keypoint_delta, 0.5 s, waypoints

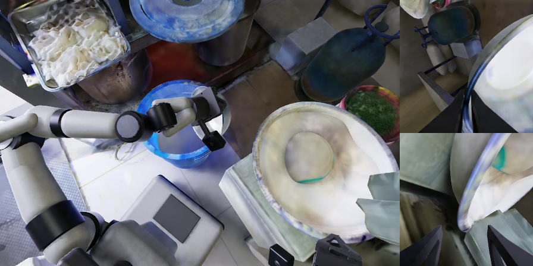R 278 475 -95, 53 73 44, 2 -52 85, 48. L 61 500 253, 65 62 42, -66 75 -8, 8. Camera 1324, 0 95 32, 100 0 0

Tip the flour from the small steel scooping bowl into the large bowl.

R500500500500502496500498504 L485544501464522502458539505
